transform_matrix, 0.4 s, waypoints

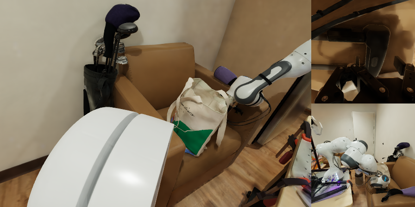R 497 -126 -178, 13 40 -91, -89 45 8, 72. Camera 271 668 486, 54 -60 -59, -69 -71 9
matrix: -0.439 -0.889 0.128 0.497 -0.796 0.451 0.404 -0.126 -0.417 0.076 -0.906 -0.178; gripper: 0.072

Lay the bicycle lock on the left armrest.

matrix: -0.434 -0.890 0.141 0.502 -0.801 0.453 0.392 -0.121 -0.412 0.056 -0.909 -0.200
